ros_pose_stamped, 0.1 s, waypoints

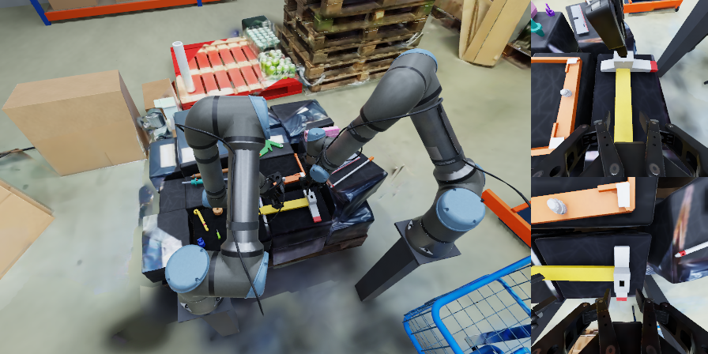R 391 -128 85, -30 1 -95, -2 -100 -1, 52. L 389 38 64, 0 -50 -87, -100 -1 1, 60. Camera -264 245 1146, 59 -12 -79, -22 -98 -1
right_pose: {position: {x: 0.3914, y: -0.1281, z: 0.0847}, orientation: {x: -0.988, y: 0.009, z: 0.154, w: 0.005}}
right_gripper: {position: 0.0518}
left_pose: {position: {x: 0.3885, y: 0.0377, z: 0.0639}, orientation: {x: 0.686, y: -0.680, z: 0.181, w: 0.185}}
left_gripper: {position: 0.0596}

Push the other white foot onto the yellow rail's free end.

right_pose: {position: {x: 0.3916, y: -0.1280, z: 0.0849}, orientation: {x: -0.988, y: 0.009, z: 0.156, w: 0.004}}
left_pose: {position: {x: 0.3974, y: 0.0824, z: 0.0660}, orientation: {x: 0.688, y: -0.679, z: 0.181, w: 0.180}}
left_gripper: {position: 0.0598}
